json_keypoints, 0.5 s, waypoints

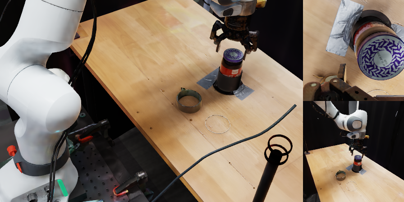R 653 105 139, -2 -2 -100, 57 -82 0, 87. Camera -93 -676 973, 35 61 -71, 87 -49 1
{"arm": {"points": [656.3, 106.8, 259.1, 623.0, 148.8, 139.2, 683.8, 60.7, 139.2]}}

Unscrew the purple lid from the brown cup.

{"arm": {"points": [668.6, 108.4, 254.7, 648.4, 136.3, 134.8, 687.1, 80.9, 134.5]}}
